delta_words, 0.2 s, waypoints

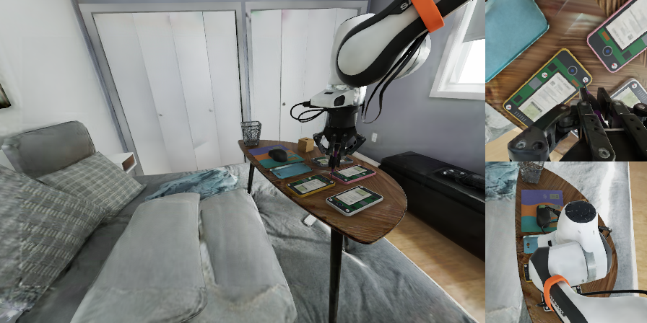R 260 249 495, 2 100 0, 95 -1 -30, 18. Camera 327, -2 42 91, 100 5 0

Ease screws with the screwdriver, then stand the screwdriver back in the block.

R right 2 down 2 away 1 tipnear 1 ccw 12 tipleft 1 close 18
